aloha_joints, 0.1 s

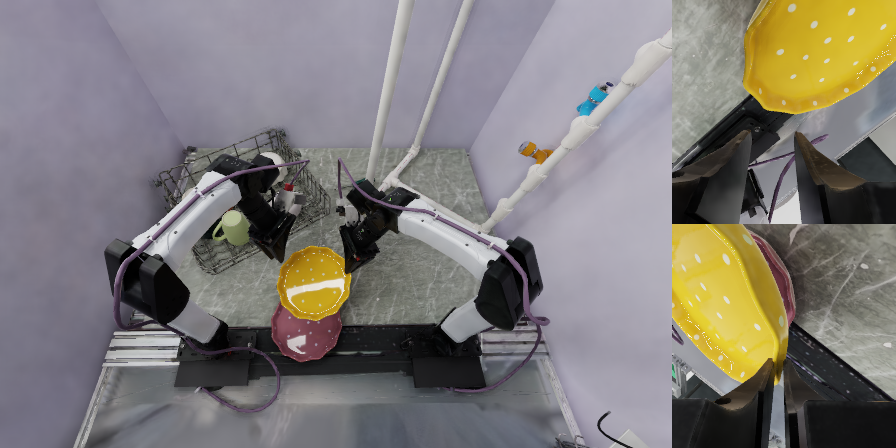R joints 41 91 72 -57 -26 21, 169 -45 153, -11 48 -87, 37 -79 -49, 6. L joints -26 92 86 -85 26 7, 186 137 199, -20 -39 -90, -49 -75 43, 33. Camera -123 6 855, 52 -2 -86, -1 -100 2
[-0.452, 1.600, 1.502, -1.486, 0.451, 0.122, 0.37, 0.707, 1.582, 1.264, -1.003, -0.453, 0.362, 0.07]

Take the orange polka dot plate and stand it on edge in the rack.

[-0.411, 1.620, 1.394, -1.350, 0.541, 0.285, 0.37, 0.707, 1.582, 1.264, -1.003, -0.453, 0.362, 0.00]
